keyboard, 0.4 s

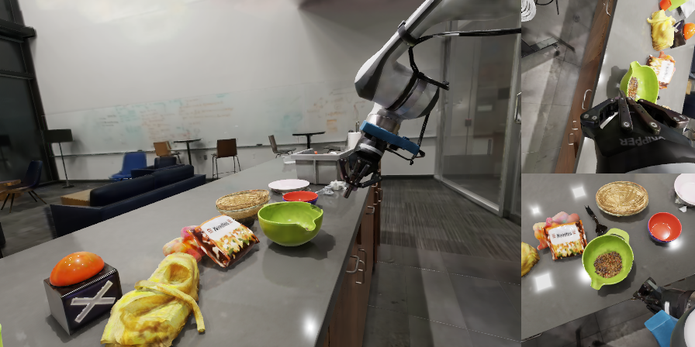R 220 199 662, -51 85 -15, -85 -48 20, 0. Camera 341, -1 19 98, 100 8 0

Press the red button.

> a97 r24 s32 i2 l1
